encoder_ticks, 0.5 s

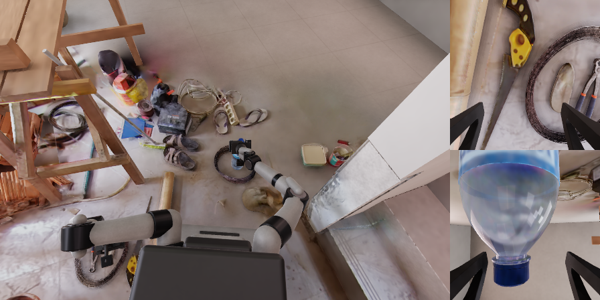R joints -56 29 -68 -79 -98 -6 -32, 638 -86 303, 84 10 -53, -11 99 2, 74. L joints -15 125 -64 -117 -85 -36 7, 51 477 232, -22 -6 -97, -32 95 1, 73. Camera -107 -7 1415, 52 0 -85, 4 -100 3
1411,2379,1270,1149,935,1979,1685,74,1879,3469,1316,721,1078,1638,2132,73

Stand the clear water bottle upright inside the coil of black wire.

1347,2526,1213,923,1009,1991,1591,75,1879,3469,1316,721,1078,1638,2132,75
